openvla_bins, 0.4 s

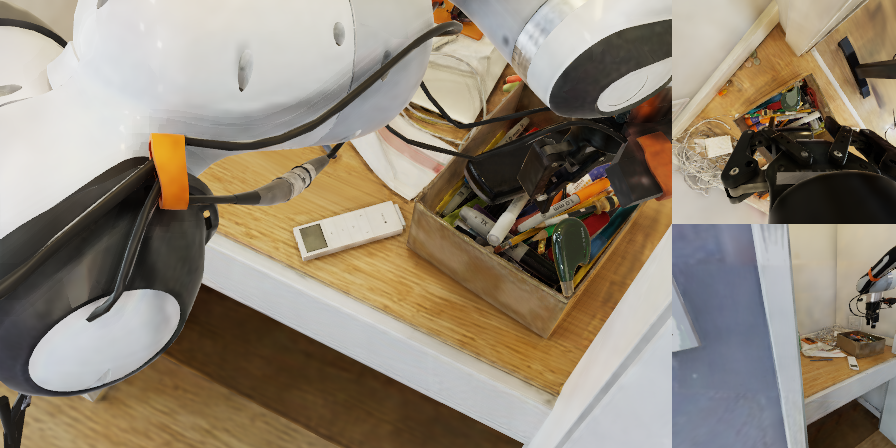R 249 -31 852, 0 52 86, -94 30 -18, 87. Camera 893, 0 -51 -86

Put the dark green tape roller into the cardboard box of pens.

done
